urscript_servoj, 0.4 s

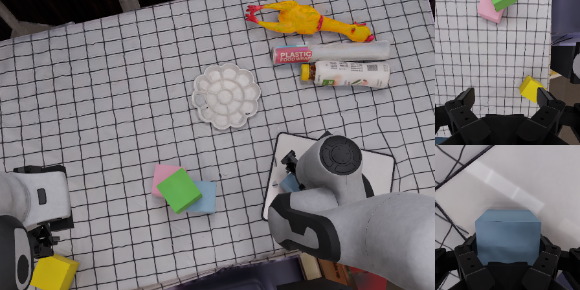R joints 4 1 -4 -168 0 169 12, 332 -250 53, 1 0 -100, -84 -54 -1, 72. L joints 0 -41 -1 -153 0 113 44, 334 250 320, 1 0 -100, -100 -2 -1, 85. Camera 230 -26 1096, 21 -4 -98, -19 -98 0
servoj([0.0681, 0.0118, -0.0686, -2.9321, 0.0030, 2.9460, 0.2125]) # right
rq_move(38) # right
servoj([0.0087, -0.7091, -0.0143, -2.6735, -0.0057, 1.9766, 0.7663]) # left
rq_move(0) # left

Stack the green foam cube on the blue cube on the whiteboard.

servoj([0.0657, -0.0564, -0.0711, -2.9407, -0.0154, 2.8866, 0.2251]) # right
rq_move(1) # right
